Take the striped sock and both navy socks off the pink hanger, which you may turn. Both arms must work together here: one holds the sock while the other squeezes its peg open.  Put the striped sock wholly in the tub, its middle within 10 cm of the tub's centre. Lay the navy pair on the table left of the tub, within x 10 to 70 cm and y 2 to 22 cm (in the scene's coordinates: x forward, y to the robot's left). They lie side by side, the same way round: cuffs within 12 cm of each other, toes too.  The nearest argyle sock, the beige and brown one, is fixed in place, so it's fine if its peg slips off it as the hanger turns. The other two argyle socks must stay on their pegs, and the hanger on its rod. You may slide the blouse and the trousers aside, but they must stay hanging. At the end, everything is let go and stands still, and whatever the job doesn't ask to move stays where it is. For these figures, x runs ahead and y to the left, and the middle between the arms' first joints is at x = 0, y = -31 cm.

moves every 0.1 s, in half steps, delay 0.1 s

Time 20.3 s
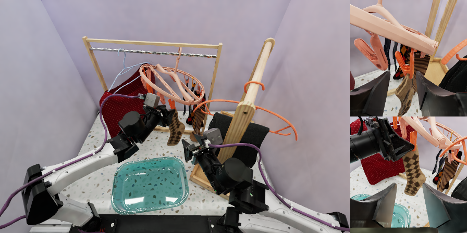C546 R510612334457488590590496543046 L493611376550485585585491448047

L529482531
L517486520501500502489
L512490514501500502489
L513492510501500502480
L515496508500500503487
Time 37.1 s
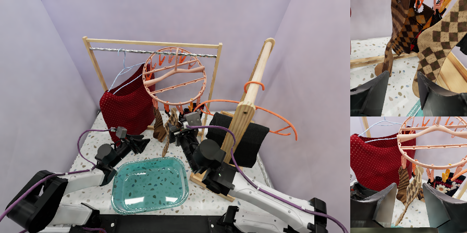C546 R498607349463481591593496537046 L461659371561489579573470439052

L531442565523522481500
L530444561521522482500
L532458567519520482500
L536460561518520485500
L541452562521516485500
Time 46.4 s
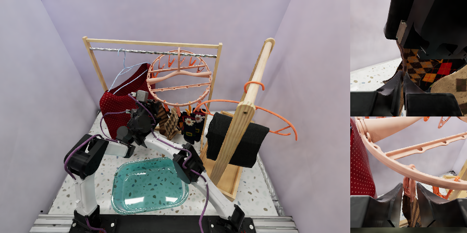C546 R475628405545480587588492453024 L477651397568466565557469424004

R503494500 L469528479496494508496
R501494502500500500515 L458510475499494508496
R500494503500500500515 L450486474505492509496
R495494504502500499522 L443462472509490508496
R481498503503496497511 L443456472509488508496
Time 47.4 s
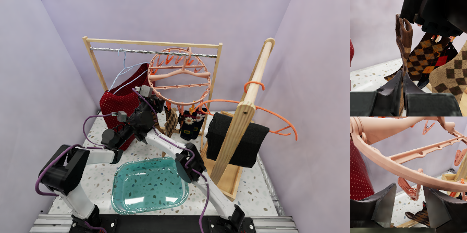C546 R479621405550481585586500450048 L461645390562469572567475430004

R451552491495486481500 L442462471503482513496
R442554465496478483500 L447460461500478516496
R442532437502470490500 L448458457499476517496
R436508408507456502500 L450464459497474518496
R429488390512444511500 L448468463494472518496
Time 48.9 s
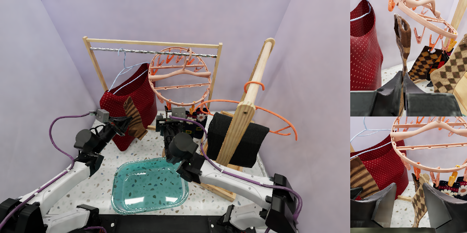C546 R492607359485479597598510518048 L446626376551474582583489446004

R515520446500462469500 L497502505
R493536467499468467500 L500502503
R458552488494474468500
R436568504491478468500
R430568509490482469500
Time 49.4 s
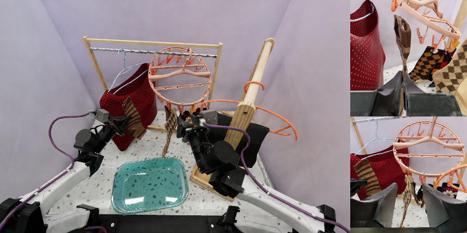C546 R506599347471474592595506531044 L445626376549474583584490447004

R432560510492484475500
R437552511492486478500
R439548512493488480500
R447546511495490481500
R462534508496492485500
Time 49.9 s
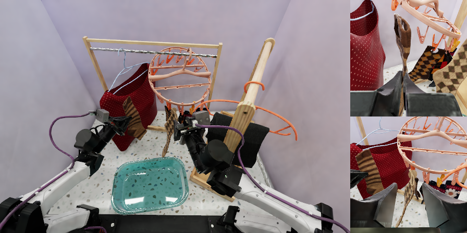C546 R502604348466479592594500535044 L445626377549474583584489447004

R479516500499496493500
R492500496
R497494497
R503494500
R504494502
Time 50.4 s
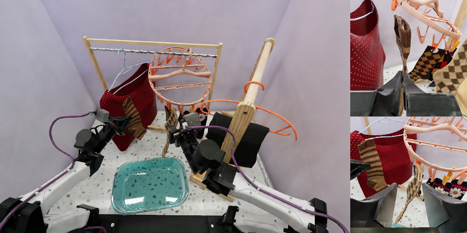C546 R498608348462482591592495538044 L445626377549474583584489447004

R504494502
R504494502
R504496502
R504496502
R504498502
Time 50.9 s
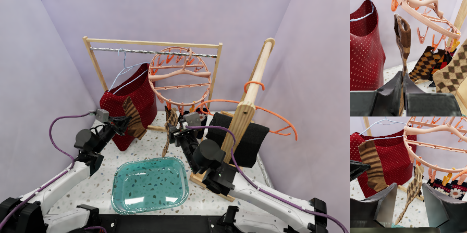C546 R498607348462481591592496538044 L445626377549474583584490447004

hold
hold
hold
hold
hold
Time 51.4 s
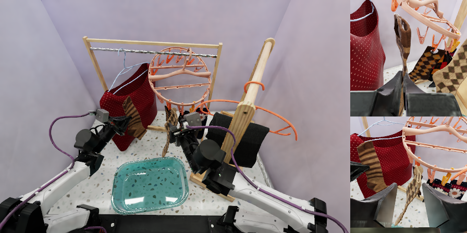C546 R498607349463481591593496537044 L445626377549474583584490447004

L506502485497504503496
L512502471495506504496
L529506432492514509496
L542510397487520516496
L555522370483524520496
L559540362477526525496
L560564369468526530496
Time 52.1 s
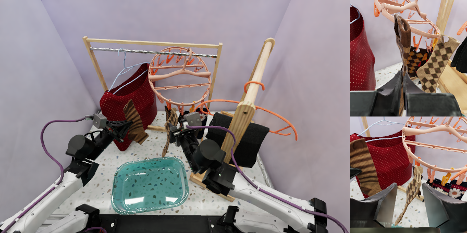C546 R498607349463481591593496537044 L453618357561473575577495436004

L556584377461522535496
L553594398459522542496
L549590412463522549496
L544584437468524555496
L544588453470528561496
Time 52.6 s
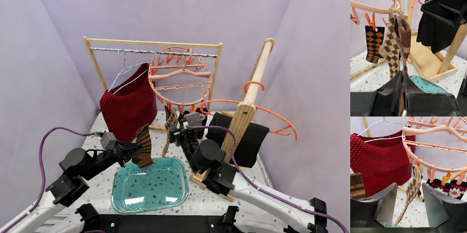C546 R498607349463481591593496537044 L465626335578494563563497422004

L546598461470532567496
L551602458470538570496
L551596449470544567496
L549588440472548566496
L541592440473546564496
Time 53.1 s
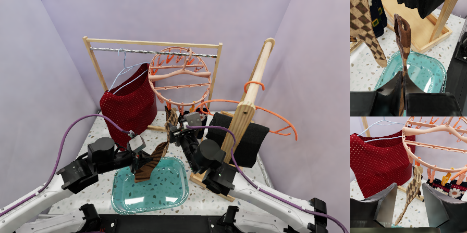C546 R498607349463481591593496537044 L477642330582535544546503411004

L532592439476544565496
L519604442477538569496
L510614447479534572496
L501618452482530575496
L495618460485526575496
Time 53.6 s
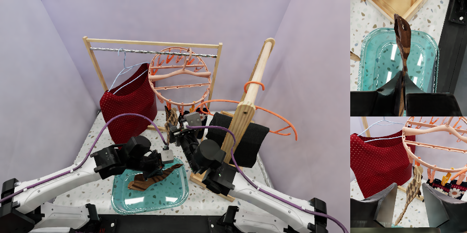C546 R498607349463481591593496537044 L487661321569571517522503402004

L490610469485520570496
L485604476486514564496
L477596482485508557496
L477588485486506551496
L478576490482504544496
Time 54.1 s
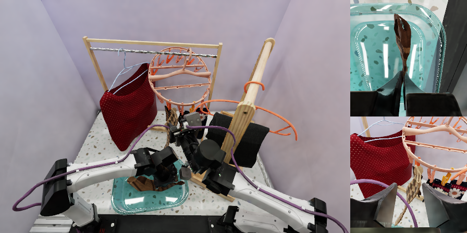C546 R498607349463481591593496537044 L489684317538593503510499401004

L479568494481504537496
L480552498476504528496
L480540501471504522496
L481526503462504514496
L481516505452504509496
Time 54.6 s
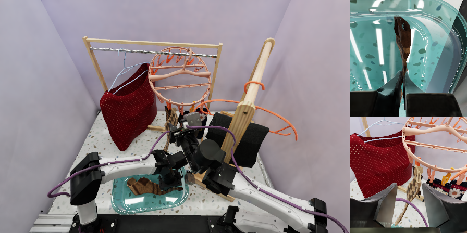C546 R498607349463481591593496537044 L489699319521598492509490401004

L479506497453504506496
L478498487456504503496
L479498481468506506514
L479498481477506506513
L477500491486504509528
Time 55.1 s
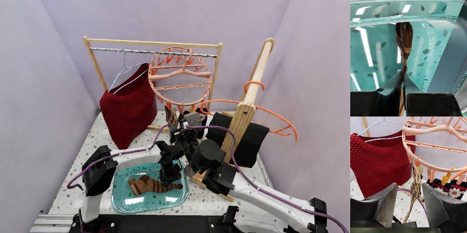C546 R498607349463481591593496537044 L489700322522595478509476403010

L476500499491502508517
L476500512498500507518
L474504519501500507507
L474508522503500510509
L475514526505500509505
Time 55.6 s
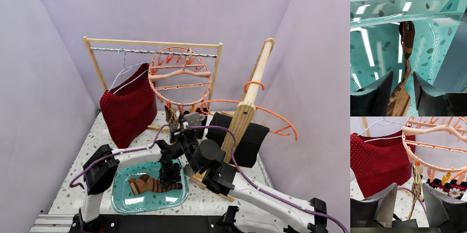C546 R498607349463481591593496537044 L488701325521596479508477403039

L478520526505500509500
L478524526505500509500
L478526524502500509500
L477530519499500508500
L476526512495500509500
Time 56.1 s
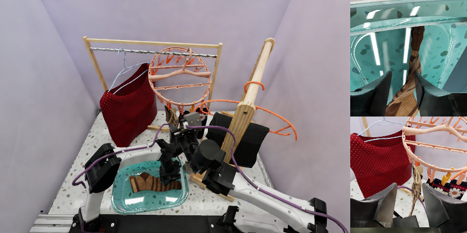C546 R498607349463481591593496537044 L488704330521597485508483402042

L475522505495500509500
L475504498495500507500
L475488492497498505500
L470460489501492502494
L464434486506488498494
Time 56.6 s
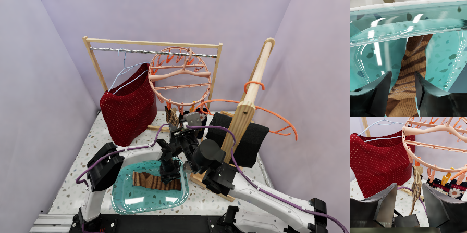C546 R498607349463481591593496537044 L488707333521597486508484402041

L459406485511484491486
L458386488515478487490
L449386496517470480482
L436400501516464476488
L421414509517458470483
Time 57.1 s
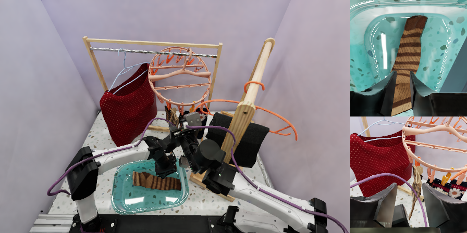C546 R498607349463481591593496537044 L485690333532595499514494401021

L420418517519454466490
L427420519520454462486
L437422521521456459494
L456452513512468471500
L475478505504480483500
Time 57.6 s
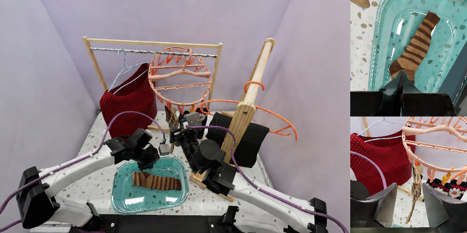C546 R498607349463481591593496537044 L470672338552581526540504408000

L492502496496490495500
L495516491490494501500
L491518489491496502500
L491518489490496503500
L491516489491496502500
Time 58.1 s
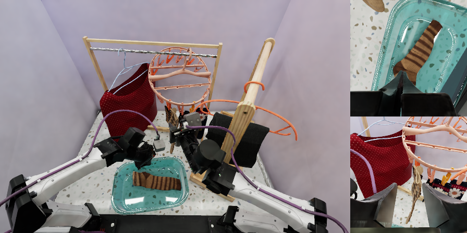C546 R498607349463481591593496537044 L470671339554579529543504410000

L494510492493498501500
L495508494
L496504495
L499502493
L499502493
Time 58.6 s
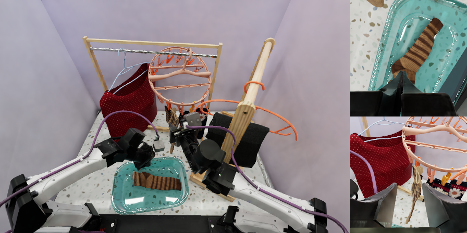C546 R498607349463481591593496537044 L469672338553580528544503410000

L499502493
L499502496
hold
hold
hold
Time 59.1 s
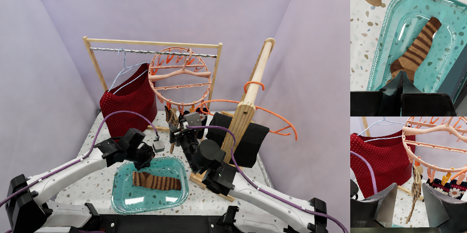C546 R498607349463481591593496537044 L469672337553580527544501410000

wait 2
L493490504505496496500
L487482506506492492500
L488482507506492492500
L494476508508494491500
L502474509508496491500
L505480506508498494500
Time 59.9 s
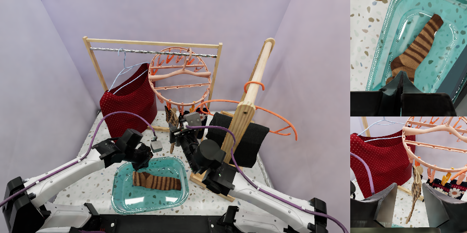C546 R498607349463481591593496537044 L467673337553580528546501411000

L505482506508498494500
L505480506508498494500
L505482506508498494500
L505486506506498495500
L504492507
L501498504
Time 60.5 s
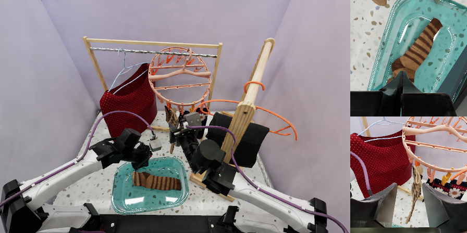C546 R498607349463481591593496537044 L467670338555578531547502412000

hold
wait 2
L496492508503498495500
L496484517508494488500
L491458533519488473500
L489434546529482460500
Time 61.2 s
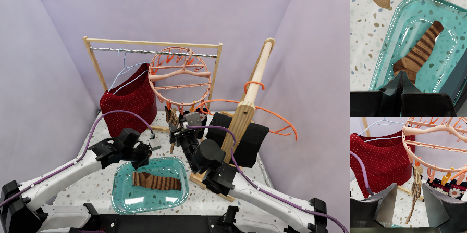C546 R498607349463481591593496537044 L467670339556576534549503413000

L491410557536480446500
L496396566542478438500
L505392571544480437500
L512392573545482436500
L534388584545486439500
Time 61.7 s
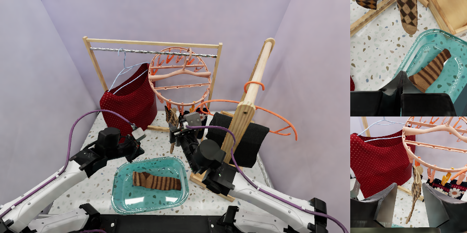C546 R498607349463481591593496537044 L462655351567545560565504424000

L550386594546490440500
L572380604549494443500
L582386614549496446500
L588396611545496451500
L590388607545496454500
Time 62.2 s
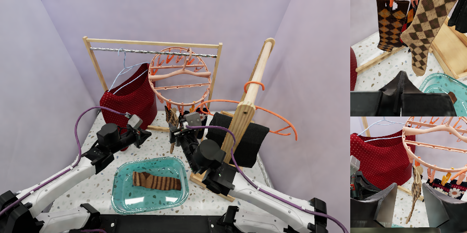C546 R498607349463481591593496537044 L471644367571514569570500429000

L595376598542496460500
L594370591540496464500
L584388578534496472500
L575414570525496479500
L561436564517496486500
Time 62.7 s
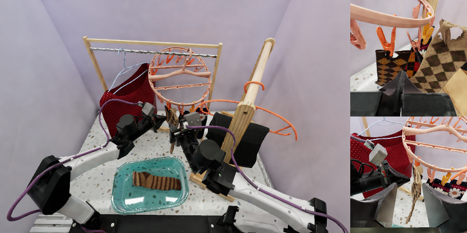C546 R498607349463481591593496537044 L490633386571489569570500428000

L553448557511496491500
L535454554508496494500
L521460553506498495500
L498472554
L482484554
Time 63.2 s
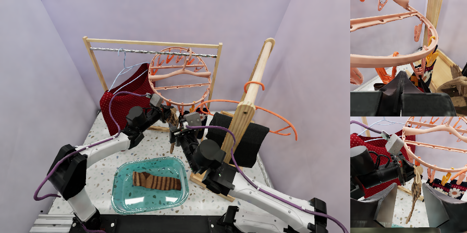C546 R498607349463481591593496537044 L497627394570483569570501429000

L468494561500502500500
L462492566500504500500
L470490567500506500500
L477488563500508500500
L486488558500510500500
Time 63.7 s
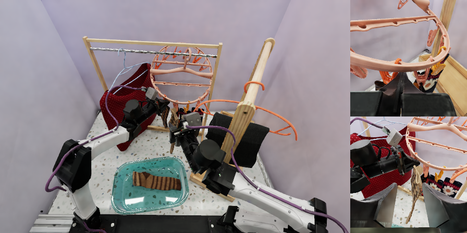C546 R498607349463481591593496537044 L489626406570482569571500429000

L491490557500510500500
L495494554498510501500
L499494548498508501500
L501492541498506501500
L501490538
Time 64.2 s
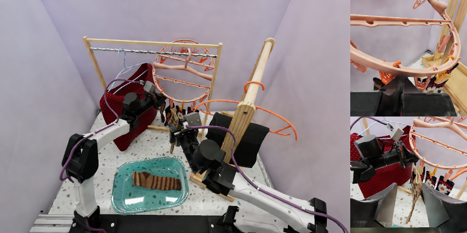C546 R498607349463481591593496537044 L487627416572483567568499426000

L500488531
L501488526502504499500
L498488510
L492490499
L479494481
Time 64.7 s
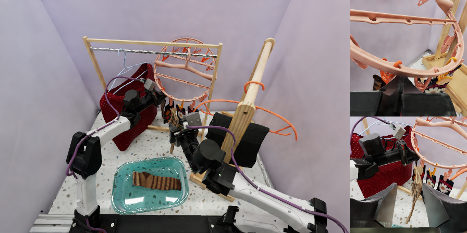C546 R498607349463481591593496537044 L487627419574484566566499425000

L468498464
L452502443
L447480427509500498500
L444466411515498496500
L445466400517496496500
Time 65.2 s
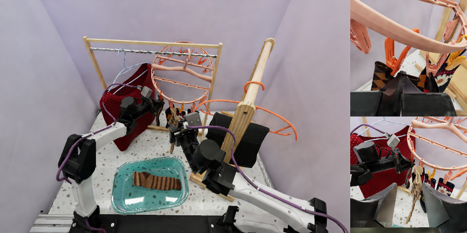C546 R498607349463481591593496537044 L480636410574490567566496425000

L447482396515496496500
L451494398513494497500
L460492424512494498500
L468490446512494498500
L479480475512494498500
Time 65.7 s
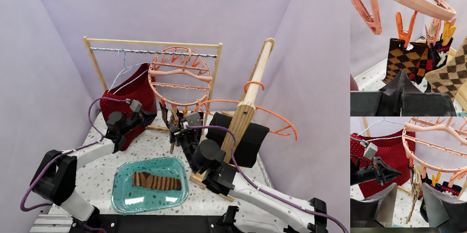C546 R498607349463481591593496537044 L473638391574488566567497426000

L485482492510494499500
L488482502508494501500
L490482503507494499500
L490482503507496499500
L490482503507496499500
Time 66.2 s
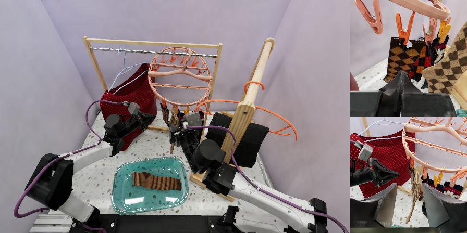C546 R498607349463481591593496537044 L472638389574487566567497426000

L490484503507496499500
L491486502506496500500
L496490501
hold
hold
